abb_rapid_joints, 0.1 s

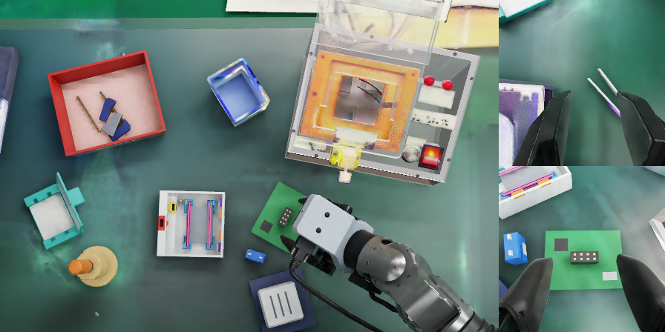R joints -11 -57 28 -29 30 36 22, 219 -87 43, 37 64 -67, 86 -51 0, 49. L joints -49 75 -86 66 -43 -50 -81, 177 339 53, -16 -37 -92, -99 1 17, 35. Camera 169 -15 859, 15 -2 -99, -1 -100 1
T_ROB_R: MoveAbsJ [-11.1,-56.9,27.5,-29.0,30.2,35.6,22.2], vmax, fine, tool0;
T_ROB_R: g_MoveTo 48.6;
T_ROB_L: MoveAbsJ [-49.1,75.3,-85.5,66.2,-43.2,-49.9,-80.8], vmax, fine, tool0;
T_ROB_L: g_MoveTo 34.9;

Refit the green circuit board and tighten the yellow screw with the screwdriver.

T_ROB_R: MoveAbsJ [-11.2,-56.8,27.5,-28.9,30.1,35.5,22.2], vmax, fine, tool0;
T_ROB_R: g_MoveTo 47.9;
T_ROB_L: MoveAbsJ [-64.0,73.9,-92.3,57.9,-24.7,-47.8,-81.5], vmax, fine, tool0;
T_ROB_L: g_MoveTo 35.6;
